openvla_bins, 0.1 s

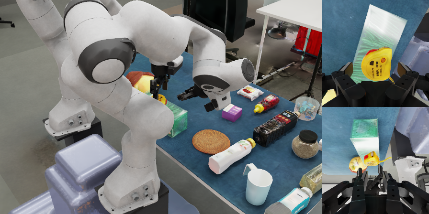R 89 -45 1236, -51 19 84, -75 38 -54, 30. L -2 -57 1398, 0 82 58, -43 52 -74, 85. Camera 917, -1 -82 -58

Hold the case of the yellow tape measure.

128 128 128 128 128 128 90 128 132 131 128 129 128 255
